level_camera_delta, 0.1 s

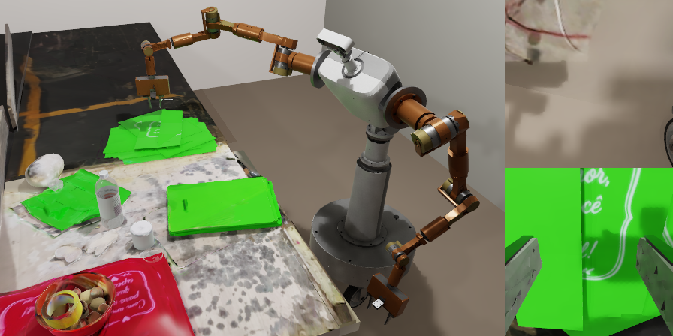R -492 980 2029, 0 100 0, -99 0 -12, 42. L 514 1498 1160, -21 97 -11, -55 -3 83, 84. Base. Camera 1129, 0 56 83, 100 0 0

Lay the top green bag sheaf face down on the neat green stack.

R495501508500500500499 L500500500500500500499 B500510500
